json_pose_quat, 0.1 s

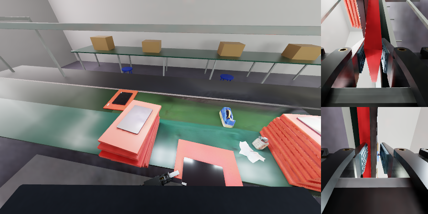R 247 -244 26, 97 -26 1, -1 0 100, 21. L 332 -101 10, 35 -94 0, 1 0 -100, 21. Base. Camera 108 2 771, 76 0 -65, 1 -100 0
{"right": {"position": [0.247, -0.244, 0.026], "rotation": [0.561, 0.559, 0.429, 0.434], "gripper": 0.021}, "left": {"position": [0.332, -0.101, 0.010], "rotation": [0.129, -0.125, 0.695, -0.697], "gripper": 0.021}, "base": [0.000, 0.000, 0.000]}

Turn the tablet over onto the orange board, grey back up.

{"right": {"position": [0.248, -0.244, 0.026], "rotation": [0.564, 0.561, 0.427, 0.430], "gripper": 0.000}, "left": {"position": [0.332, -0.100, 0.011], "gripper": 0.000}}
